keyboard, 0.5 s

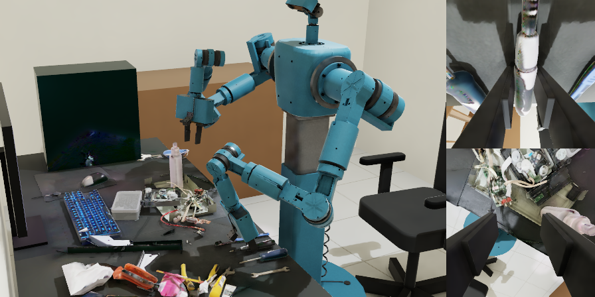R -111 633 1831, -8 99 -12, -82 0 57, 41. L 89 843 1436, 37 92 13, -34 1 94, 18. Camera 863, 0 34 94, 100 0 0

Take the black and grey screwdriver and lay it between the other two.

L> r1 s1 z20
